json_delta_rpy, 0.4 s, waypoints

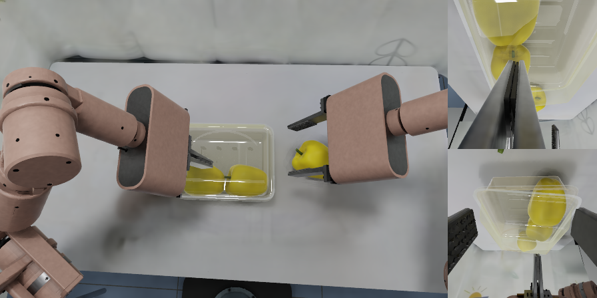R 456 -114 136, -1 60 -80, -100 -1 0, 82. L 424 57 132, 0 -42 -91, 100 2 -1, 0. Camera 292 -22 711, 27 7 -96, 5 -100 -6

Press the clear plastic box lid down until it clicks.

{"right": {"position": {"x": 0.0, "y": 0.0, "z": 0.1}}, "left": {"position": {"x": -4.3, "y": -7.4, "z": -3.8}, "rotation": {"roll": -0.1, "pitch": -0.1, "yaw": 0.3}}}
